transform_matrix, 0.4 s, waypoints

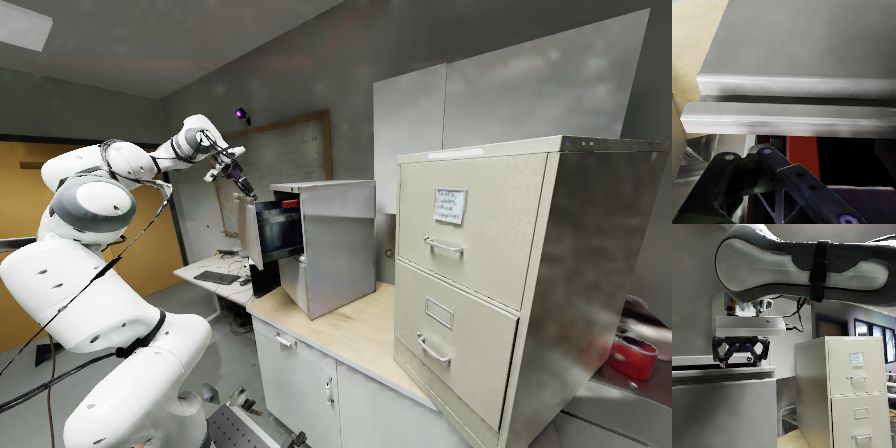R 493 307 637, 45 -19 -87, 38 92 0, 71. Camera -89 -497 730, 81 54 -23, 54 -84 -5
matrix: -0.807 0.384 0.448 0.493 0.335 0.923 -0.188 0.307 -0.486 -0.002 -0.874 0.637; gripper: 0.071

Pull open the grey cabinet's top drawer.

matrix: -0.813 0.379 0.442 0.423 0.333 0.926 -0.180 0.339 -0.478 0.001 -0.879 0.626; gripper: 0.072
